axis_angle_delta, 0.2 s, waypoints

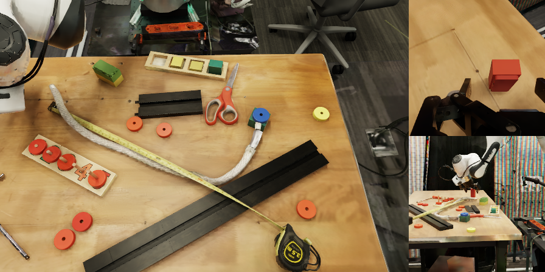R 477 -367 39, -34 -62 -71, -88 48 0, 81. Camera 892 125 541, -46 1 -89, 3 100 -1

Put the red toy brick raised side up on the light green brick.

position: -0.2 -0.3 -0.2; rotation: -0.54 -0.20 -0.81 0.4; gripper: 8.0
